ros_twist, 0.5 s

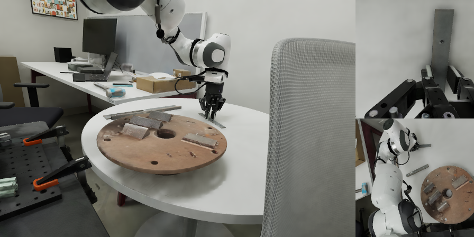R 777 86 13, 0 0 -100, 99 -16 0, 22. Camera 150 -499 298, 57 75 -34, 81 -58 9

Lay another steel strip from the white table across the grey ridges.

twist: {linear: {x: -0.027, y: -0.008, z: 0.116}, angular: {x: 0.00, y: 0.01, z: 0.14}}
gripper: {position: 0.000}
